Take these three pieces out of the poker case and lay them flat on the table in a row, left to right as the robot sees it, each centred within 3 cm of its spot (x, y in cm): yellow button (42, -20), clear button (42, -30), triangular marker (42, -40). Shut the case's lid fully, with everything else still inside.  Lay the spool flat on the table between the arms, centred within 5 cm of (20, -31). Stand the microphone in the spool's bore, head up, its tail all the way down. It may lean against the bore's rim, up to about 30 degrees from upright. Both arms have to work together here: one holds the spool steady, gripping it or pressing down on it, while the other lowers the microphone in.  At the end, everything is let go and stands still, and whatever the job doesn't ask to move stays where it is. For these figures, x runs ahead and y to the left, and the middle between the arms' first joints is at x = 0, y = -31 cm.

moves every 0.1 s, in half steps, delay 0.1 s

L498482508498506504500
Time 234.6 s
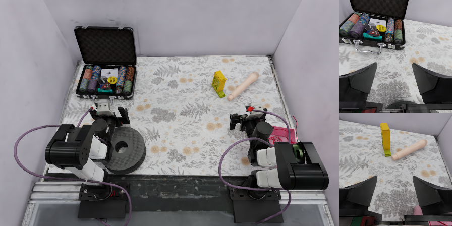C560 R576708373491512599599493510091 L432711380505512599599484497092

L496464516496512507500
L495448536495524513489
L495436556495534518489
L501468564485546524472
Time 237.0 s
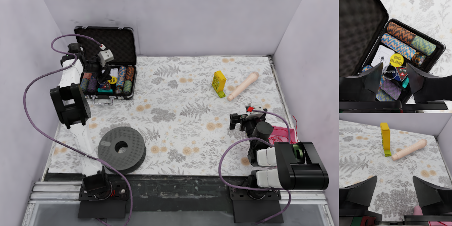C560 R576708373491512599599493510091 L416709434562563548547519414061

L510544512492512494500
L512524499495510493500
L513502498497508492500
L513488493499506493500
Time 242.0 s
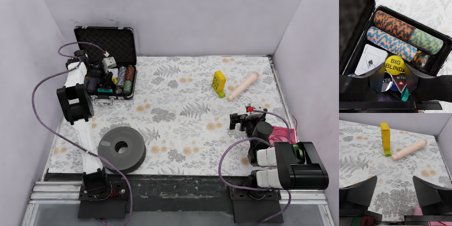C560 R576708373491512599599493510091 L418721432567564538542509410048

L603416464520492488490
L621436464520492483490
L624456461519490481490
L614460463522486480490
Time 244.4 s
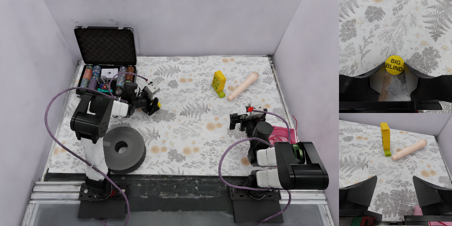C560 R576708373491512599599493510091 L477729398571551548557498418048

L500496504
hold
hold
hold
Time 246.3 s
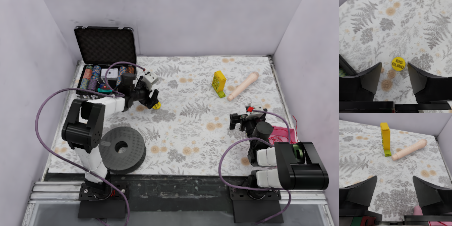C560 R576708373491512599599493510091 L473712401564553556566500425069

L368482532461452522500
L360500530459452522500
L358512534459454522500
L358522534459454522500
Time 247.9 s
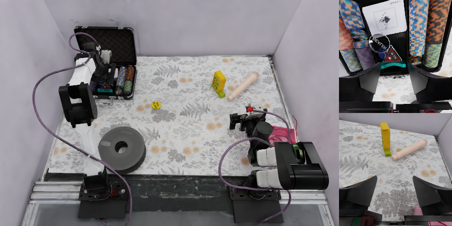C560 R576708373491512599599493510091 L413716424507590543599500484070

L487494500
L487494500
L487494500
L488494501
L490494502
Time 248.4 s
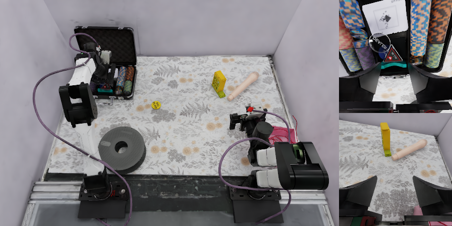C560 R576708373491512599599493510091 L412717424506590543599501485070

L493494501
hold
L501504498
L503504499
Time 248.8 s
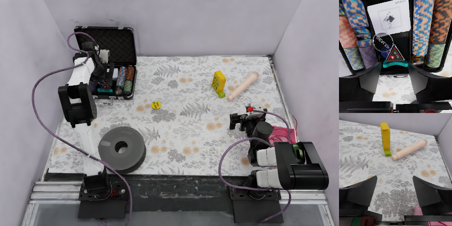C560 R576708373491512599599493510091 L411716424505590544599501486070

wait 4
L501516498496496498500
L500532496494492499500
L498542495492492498500
L498546495492492498500
L500544496494494499500
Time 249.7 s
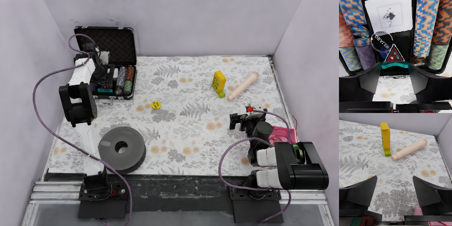C560 R576708373491512599599493510091 L411719424505591541599500489070

L499540497496496500500
L498530499
L499524497
L501520498
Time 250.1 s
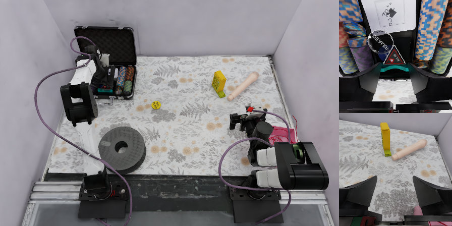C560 R576708373491512599599493510091 L411722424504592539600500490070

L501516498
L501514498
L501514498
L501514498
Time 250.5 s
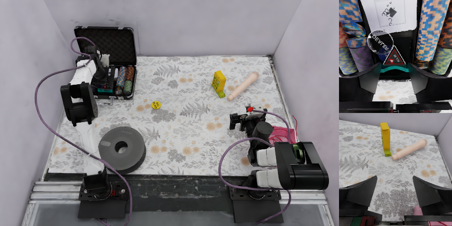C560 R576708373491512599599493510091 L411723424504592539600500491070

L500508500
L500504500
hold
hold
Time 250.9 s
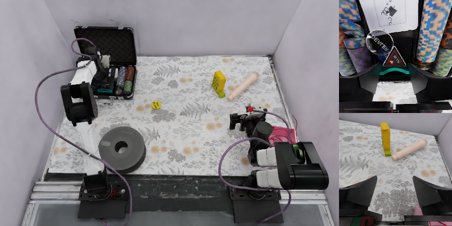C560 R576708373491512599599493510091 L411724423504592539600500491070

hold
hold
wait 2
L500498500500500500476
L500498500500500500476
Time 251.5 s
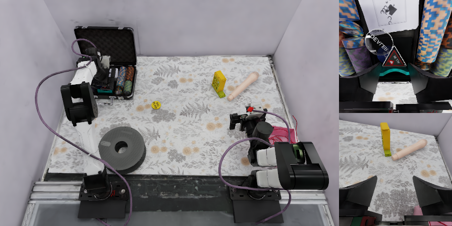C560 R576708373491513599599493510091 L411725423504592539600500491067

L500496500500500500482
L500496500500500500489
L500498500500500500489
L500498500500500500489
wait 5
L502474501504500500490
L502450501509500500490
L521424495511502501490
L536398492515504501490
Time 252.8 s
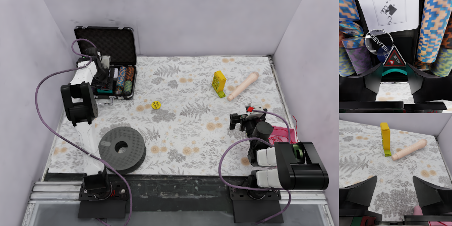C560 R576708373491513599599493510091 L411725423504592539600500491058

L571390481516510499490
L604394473517514498490
L633428466513518498490
L645460465511520497490
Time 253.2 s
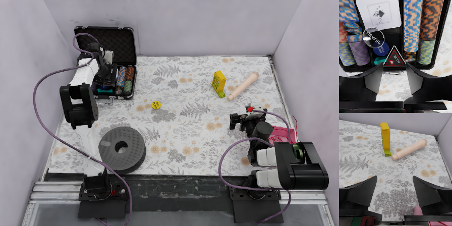C560 R576708373491513599599493510091 L420714420506590543599500487058

L643480469511518497490
L638486473514516496490
L638480478516514495490
L638470482519512494490
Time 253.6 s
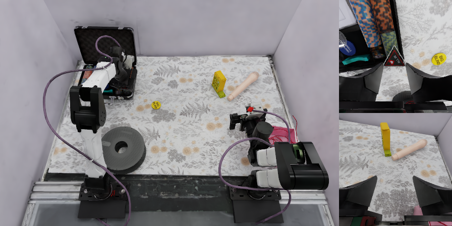C560 R576708373491513599599493510091 L443715413512591540597499475058

L642466484520512492490
L640468483520512492490
L640472479520512492490
L638474478518512491490
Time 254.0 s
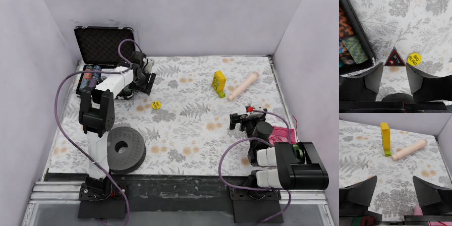C560 R576708373491513599599493510091 L462716408517589542594498466058

L640474479518512491490
L642474480516512490490
L642478480516512490490
L646482484515512492490
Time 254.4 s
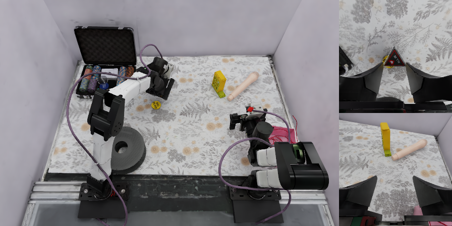C560 R576708373491513599599493510091 L486715401523587543590498456058

L649490488514512491490
L647498487513514493490
L633510484510512494490
L618514485507510495490
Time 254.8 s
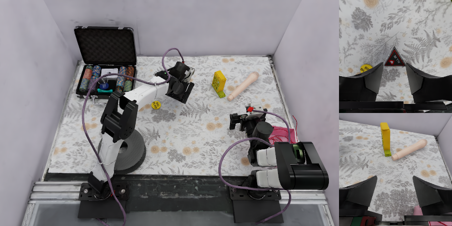C560 R576708373491513599599493510091 L506715397529585544586497449058

L590530493503506499490
L566544499502504501490
L538552500497502505490
L521554500496500507490
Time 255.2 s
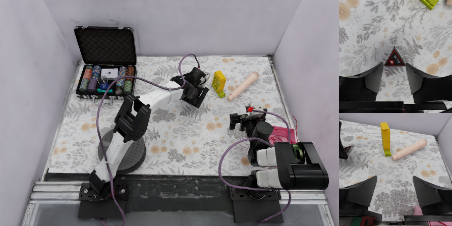C560 R576708373491513599599493510091 L523721394533584543582497443058

L513538505
L512526504501500503490
L510510503
L512502504
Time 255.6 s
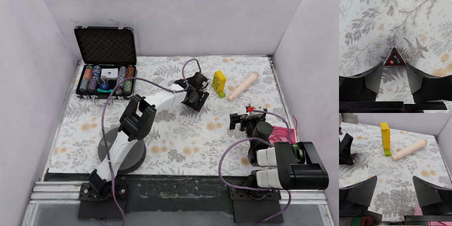C560 R576708373491513599599493510091 L524729393530586540582498443058

L512498504
L513496505
L513496505
L513496505
L511496506
L509496505
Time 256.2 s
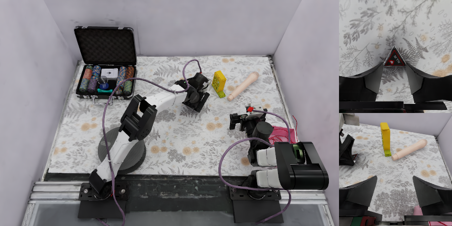C560 R576708373491513599599493510091 L524729393530586541582499443058

L504496505
L503496506
L502498505
hold
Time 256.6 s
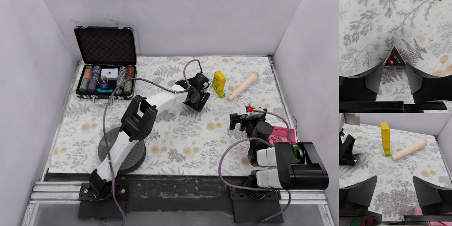C560 R576708373491513599599493510091 L525729394530586541582499443058

hold
hold
hold
L498500499499500502514
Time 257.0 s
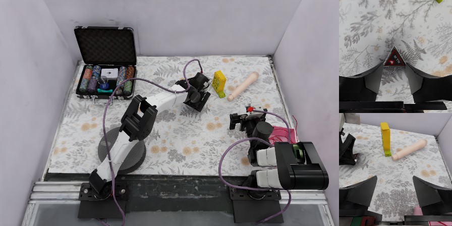C560 R576708373491513599599493510091 L525729394530586542582499443058

L498502499497500501514
L498500499497500501512
L495502497
L494504495
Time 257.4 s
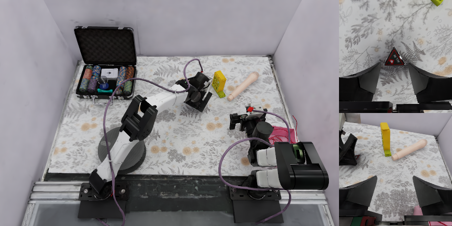C560 R576708373491513599599493510091 L526728395531585542582499443071

L495506493
L495504493
L488472496501502498500
L483438502505502496500
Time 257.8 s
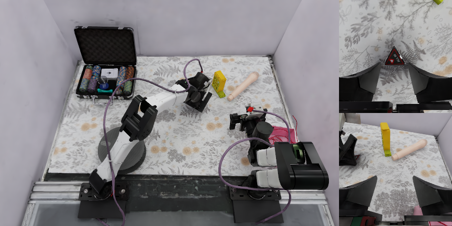C560 R576708373491513599599493510091 L526728394530586542582499443071

L467402507509506496493
L449368512511510497493
L422356524514514496492
L402366532516518495500
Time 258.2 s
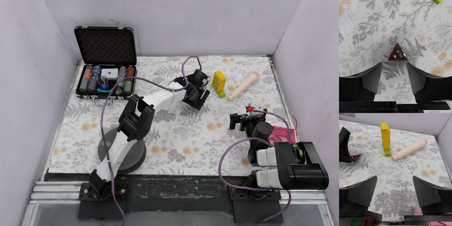C560 R576708373491513599599493510091 L522721395530585543581500442065

L380408534514520498500
L368450532511522501500
L370474538512526499500
L375478545515528497500
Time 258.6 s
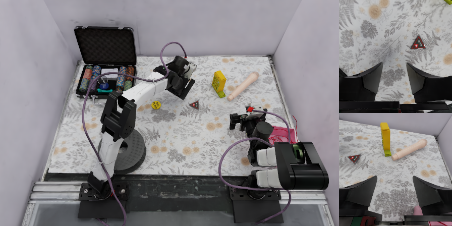C560 R576708373491513599599493510091 L502710401531584544579503439062

L379468550519528494500
L384458552523530491500
L387452551525530491500
L386454549524532492500
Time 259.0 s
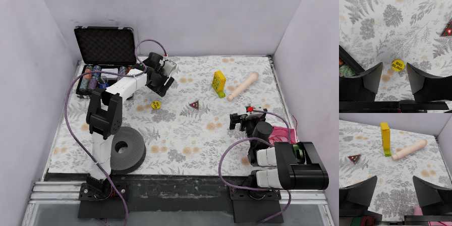C560 R576708373491513599599493510091 L479712408532584543575505435062

L385458548523532494500
L385462546523532494500
L385464543522532493500
L386466544521534495500
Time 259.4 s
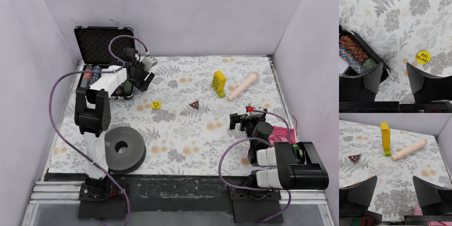C560 R576708373491513599599493510091 L458711416536581546571508430062

L388466545521534495500
L389472548518534496500
L388490541514534496500
L389504534508532497500
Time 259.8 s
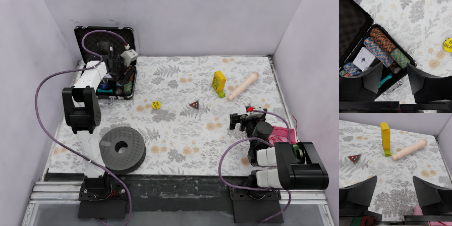C560 R576708373491513599599493510091 L436706426539577551565516426062

L395508528506530497500
L400508527506528497500
L417518520505522494500
L431528516502516492500
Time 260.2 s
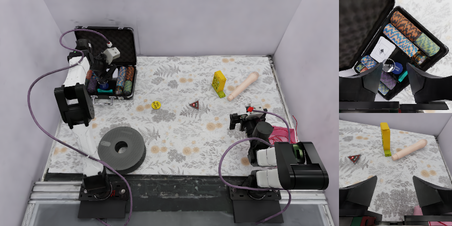C560 R576708373491513599599493510091 L417708433541576551560519422062

L459540505497512492500
L480542503496510491500
L502528496497510489500
L511508497498508490500
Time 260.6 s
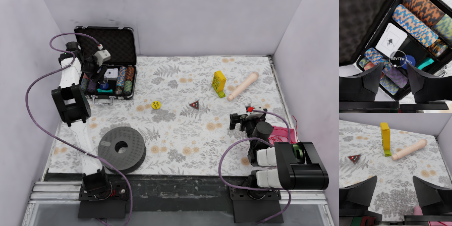C560 R576708373491513599599493510091 L404715436542576549559519421062

L517494498503508490500
L518486500505508491500
L517490498505508491500
L517490498505508491500
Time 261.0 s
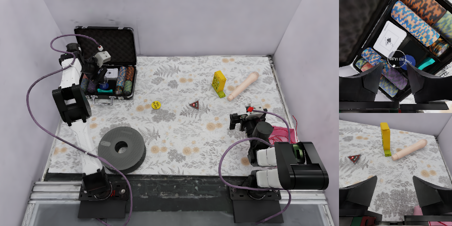C560 R576708373491513599599493510091 L404716435543577548559517421062

L514490498504508493500
L510492498503506495500
L506494497
L504496497
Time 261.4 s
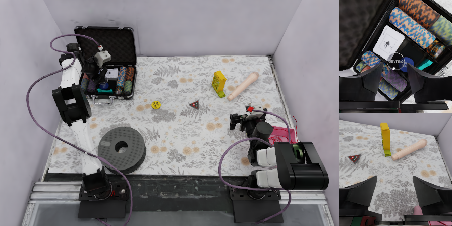C560 R576708373491513599599493510091 L406715436547574548556517419062

L499498497
L497498496
L497498496
L497498496
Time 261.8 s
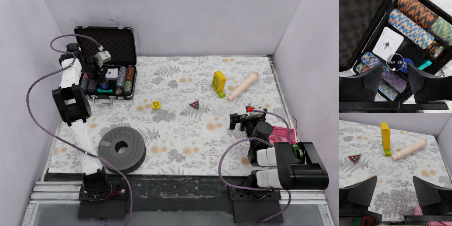C560 R576708373491513599599493510091 L406715436548574548556517419062

L496496498
L496494498
L498494499
L497494501
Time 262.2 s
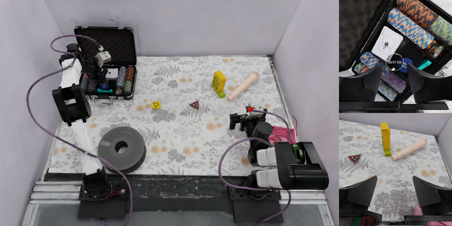C560 R576708373491513599599493510091 L406716435548574547556516419062

L497492501
L497492501
L497490501
L497492501
L497492501
L497494501
L497496501
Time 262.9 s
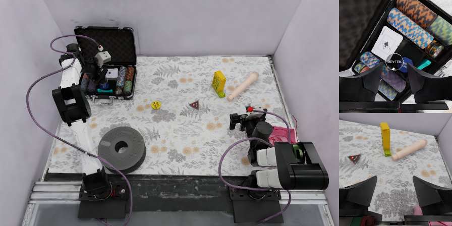C560 R576708373491513599599493510091 L406716435548574547556516419062

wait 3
L498514504497498501500
L496526507
L495536509496498500500
L495546509494498499500
L495554509494498499500
L496568507489498499500
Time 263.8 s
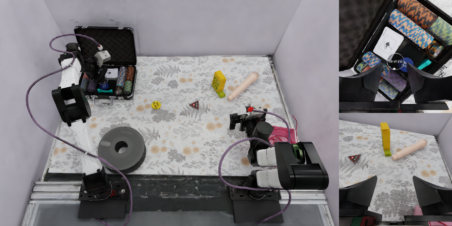C560 R576708373491513599599493510091 L406715436547574548556517419062

L496570503488498498500
L496566503489498499500
L497554501491498500500
L497546501491498500500
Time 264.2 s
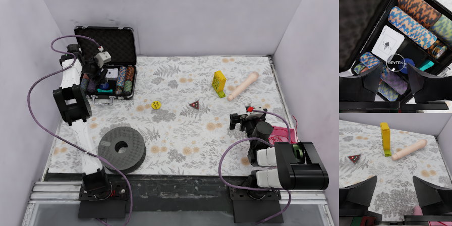C560 R576708373491513599599493510091 L406717436548574547556516419062

L497546501492498498500
L497546501492498498500
L498544499491500500500
L498532499
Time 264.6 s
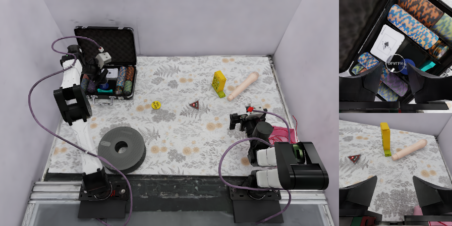C560 R576708373491513599599493510091 L406720436548575546556514418062

L497510501
hold
hold
L501498498502500501479
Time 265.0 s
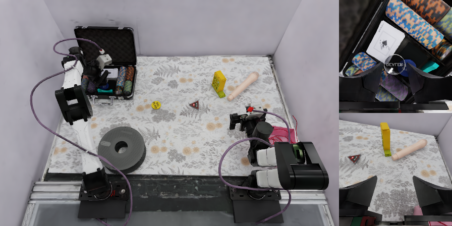C560 R576708373491513599599493510091 L405723436548576544557512418062

L502498501502500501479
L502500501502500501485
L502500501502500501489
L502500501502500501489
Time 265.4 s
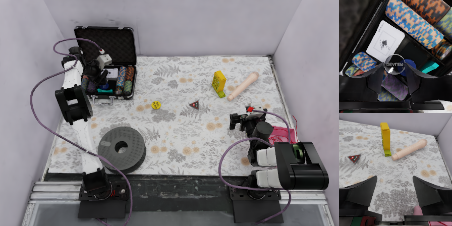C560 R576708373491513599599493510091 L405723436548576544557512418053

L502500501502500501489
hold
hold
hold
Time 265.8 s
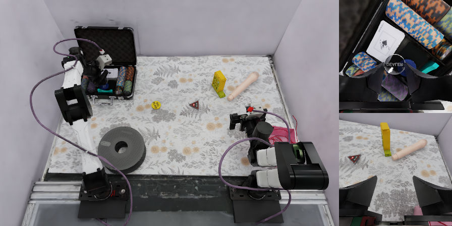C560 R576708373491513599599493510091 L405723436547576545557513419053

hold
L501476498504500500490
L502450496508500502490
L523426490508500502490
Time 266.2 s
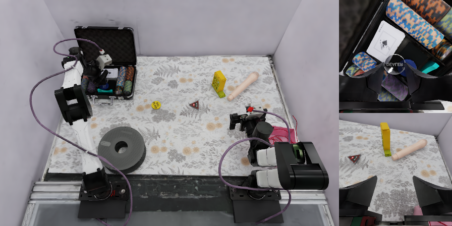C560 R576708373491513599599493510091 L405723436547576545557513419053

L545404483508500502490
L582400473509500500490
L616402468510500498490
L643426464508500497490
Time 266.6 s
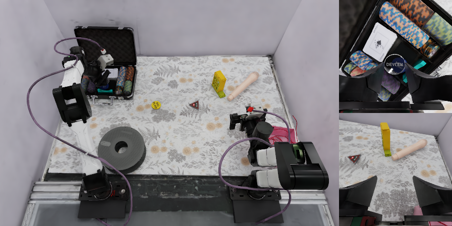C560 R576708373491513599599493510091 L408719432546577544557512419053

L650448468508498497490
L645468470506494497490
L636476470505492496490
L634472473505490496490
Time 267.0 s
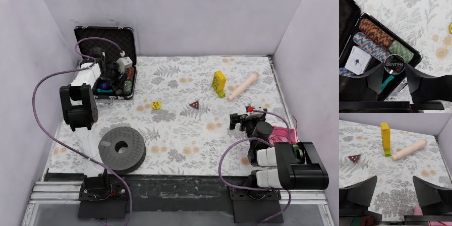C560 R576708373491513599599493510091 L435715421548578540555509417048

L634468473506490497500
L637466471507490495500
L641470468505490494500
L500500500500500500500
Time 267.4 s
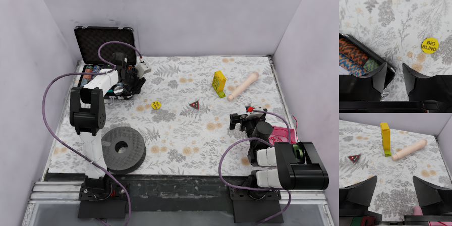C560 R576708373491513599599493510091 L456717413548579538555507417041

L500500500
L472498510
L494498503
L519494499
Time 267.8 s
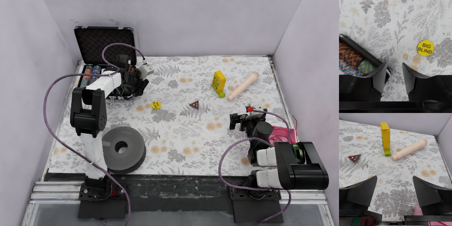C560 R576708373491513599599493510091 L457718412546580539557507418041

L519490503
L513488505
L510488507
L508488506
